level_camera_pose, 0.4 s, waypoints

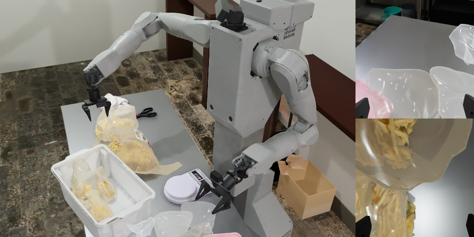R -397 1120 1652, 11 97 -23, -87 -2 -49, 86. L 108 1132 1071, -71 37 -60, -64 1 77, 89. Base. Head -42 63. Camera 1315, 0 56 83, 100 0 0
R401780663511597477413498451086 L527783518429537440436501577089 B500500500 E500500

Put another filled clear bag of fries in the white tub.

R398781677506596474415492448087
